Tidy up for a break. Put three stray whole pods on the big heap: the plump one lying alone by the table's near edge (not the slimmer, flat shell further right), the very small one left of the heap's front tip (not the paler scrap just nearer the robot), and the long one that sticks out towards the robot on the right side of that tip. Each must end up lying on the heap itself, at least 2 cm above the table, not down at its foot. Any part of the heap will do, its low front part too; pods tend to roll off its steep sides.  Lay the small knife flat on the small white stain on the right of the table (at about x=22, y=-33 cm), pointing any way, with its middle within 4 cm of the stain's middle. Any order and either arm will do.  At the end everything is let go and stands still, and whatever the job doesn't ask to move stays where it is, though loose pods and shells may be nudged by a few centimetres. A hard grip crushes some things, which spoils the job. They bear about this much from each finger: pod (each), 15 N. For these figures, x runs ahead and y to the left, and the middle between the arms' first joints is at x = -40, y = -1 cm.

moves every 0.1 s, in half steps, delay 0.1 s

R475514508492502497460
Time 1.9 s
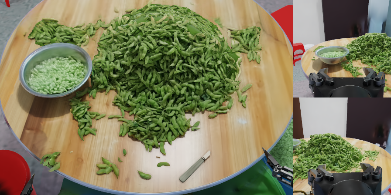C555 R585671338466524591593496536088e613687186 L426675320517526595598500482088e417669158

R448528513482506496460
R449514509488502497460e552476527
R445518507488500497467e591436533
R444532513482504496478
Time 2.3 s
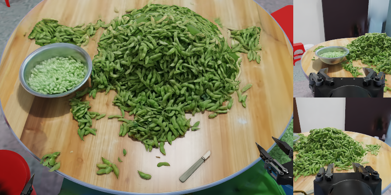C555 R578675340470532590595498533041e621684192 L426675320517526595598500482088e417669158

R427538511479502494489
R453520505486500497500e577434572
R453518505488500495500e556452584
R449532511482504494500
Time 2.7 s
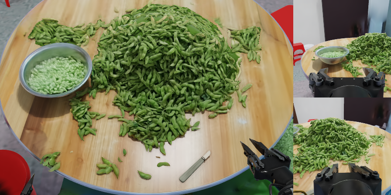C555 R568680343473544586595499530025e639670207 L426675320517526595598500482088e417669158

R430530513480502496500
R457514512488502497500e526468601
R458516514488502495500e508484599
R448528515482504494500
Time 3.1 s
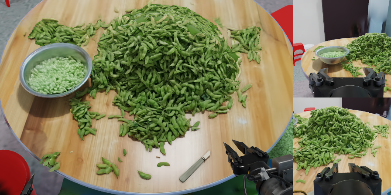C555 R558686345477554581596500527025e644667230 L426675320517526595598500482088e417669158

R432530517480504496500
R456514514490502497500e481498589
R458514516490502497500
R450528515482506494500
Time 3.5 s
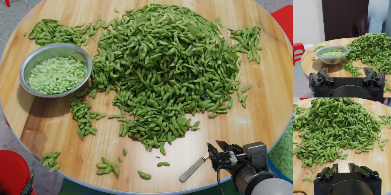C555 R548691347481564575597500524025e638670251 L426675320517526595598500482088e417669158

R430532519480504496500e427530607
R460516516490502497500
R462518514488504497500
R450530513482506496500e457470588
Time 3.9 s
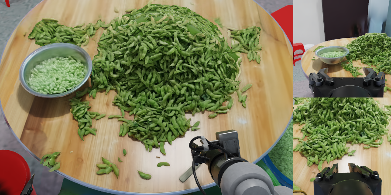C555 R538696350485572568598500521025e628673268 L426675320517526595598500482088e417669158

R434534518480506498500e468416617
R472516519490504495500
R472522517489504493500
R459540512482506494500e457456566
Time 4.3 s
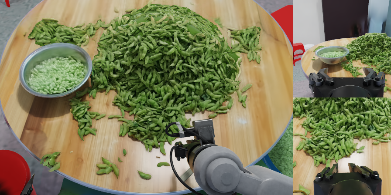C555 R529702352489580559598501518025e621664284 L426675320517526595598500482088e417669158

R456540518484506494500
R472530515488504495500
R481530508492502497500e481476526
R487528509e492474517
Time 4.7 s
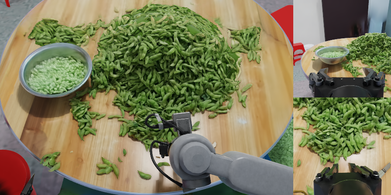C555 R521709354493586551599500515025e613659294 L426675320517526595598500482088e417669158

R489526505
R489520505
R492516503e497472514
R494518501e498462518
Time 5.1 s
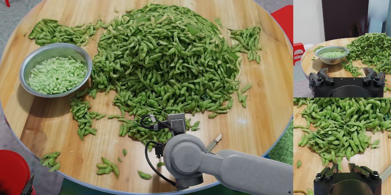C555 R518713354493586550599499515025e611656296 L426675320517526595598500482088e417669158

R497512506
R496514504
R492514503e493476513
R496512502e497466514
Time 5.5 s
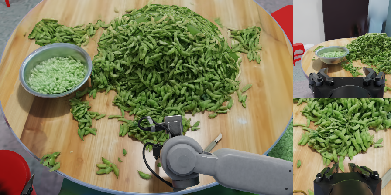C555 R517716355493586550599499515025e611652298 L426675320517526595598500482088e417669158

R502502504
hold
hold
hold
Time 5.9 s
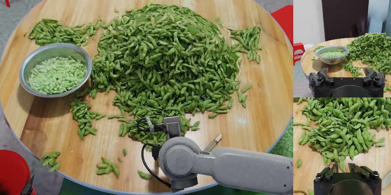C555 R517717355493586551599499515025e610648300 L426675320517526595598500482088e417669158

R498506500
R496510502498502500500
R496514502
R500514500e497476510
R502516498e499470510
R502508502
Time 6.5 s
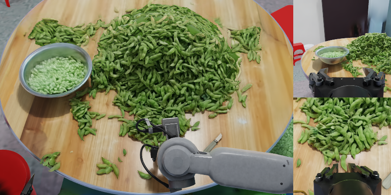C555 R516720355493587550599500514025e609647301 L426675320517526595598500482088e417669158

R502510502
R500512500
R500514500e497482506
R502518496e497480506
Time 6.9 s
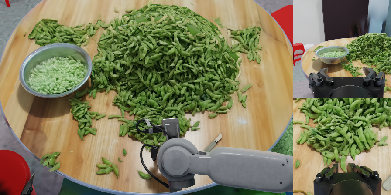C555 R516720356493586551599500514025e609645302 L426675320517526595598500482088e417669158

R500500500500500500500
R500500500
hold
hold
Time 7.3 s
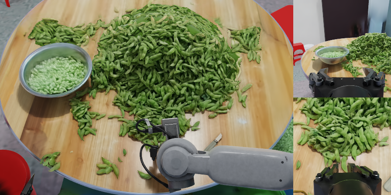C555 R515720356493586551599500514024e609642302 L426675320517526595598500482088e417669158

R500500500500500500495
R500498500500500500495
R500498498500500500495
R500498500500500500495
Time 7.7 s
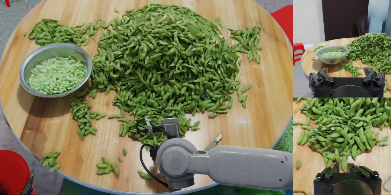C555 R515720356493586551599500514020e609642303 L426675320517526595598500482088e417669158

R500498500500500500495
R500498500500500500495
R500498500502500500495
R500498500502500500495
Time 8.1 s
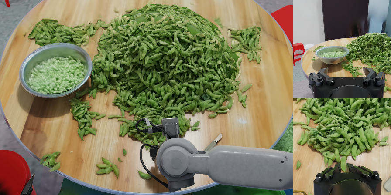C555 R515720356493586551599500513014e609642303 L426675320517526595598500482088e417669158

hold
hold
hold
R502486498500500500508
R501470494
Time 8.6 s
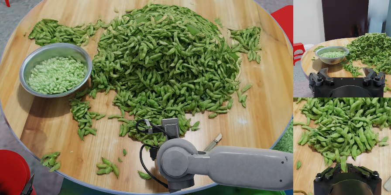C555 R515720356493586551599500513013e609641303 L426675320517526595598500482088e417669158

R498448498e503456506
R496434500e501446508
R498454504
R498484502
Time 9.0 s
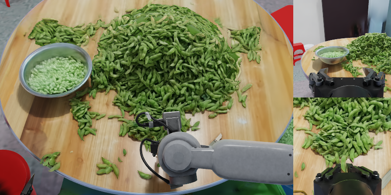C555 R515711356493586551599500513013e609635303 L426675320517526595598500482088e417669158

hold
hold
R502478522504494500500
R504454545510490501500
R509456569514492501500
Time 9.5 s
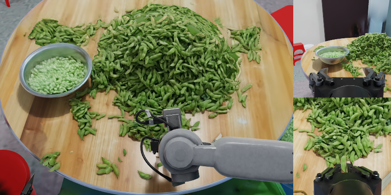C555 R516707358491585552599500517013e610633303 L426675320517526595598500482088e417669158

R509476575512492501500
R511490569510492501500
R512508563508494501500
R509526555508494501500
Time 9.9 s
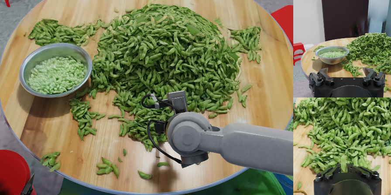C555 R517703372487580558597499523013e613631302 L426675320517526595598500482088e417669158

R507534533
R505534509
R500516502498500500514
R498508500498500500512
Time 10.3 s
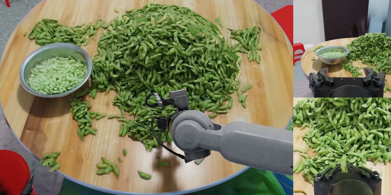C555 R518708377486579560597499525015e613633302 L426675320517526595598500482088e417669158

R498500502500500500508
hold
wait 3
R497474494500494500500
R495450487498486500500
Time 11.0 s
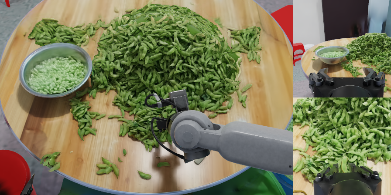C555 R518708377485579559597498526024e613633301 L426675320517526595598500482088e417669158

R485452466498474500500
R477472445498468498500
R475496431496464496500
R475504431496462496500e519466486
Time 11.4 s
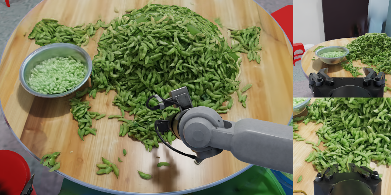C555 R514701369476580554590498543024e617628299 L426675320517526595598500482088e417669158

R479510432494464495500e517460488
R480508434496464496500
R478510434496462496500
R479512432494464495500e507470493
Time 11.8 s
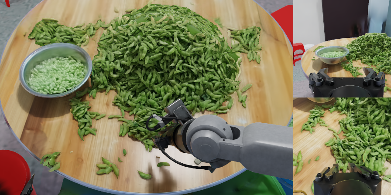C555 R509703356464582544575497566024e621623297 L426675320517526595598500482088e417669158

R478512434494464495500e500464498
R480514436496464496500
R482526440496466496500
R485530450496468496500e487470507
